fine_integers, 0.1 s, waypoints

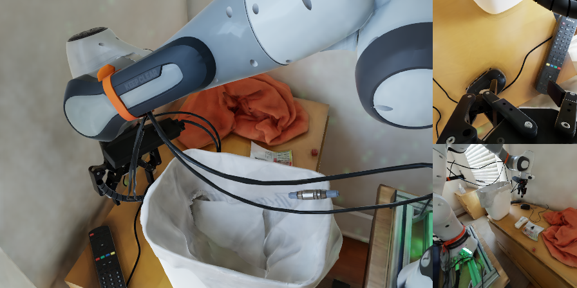R 638 97 130, -18 15 -97, 40 91 7, 83. Camera 289 441 744, 29 -64 -71, -91 -41 0
63767,9670,12988,-5951,-28716,-1665,8323

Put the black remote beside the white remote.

66440,17932,11334,-9657,-28113,-690,8359
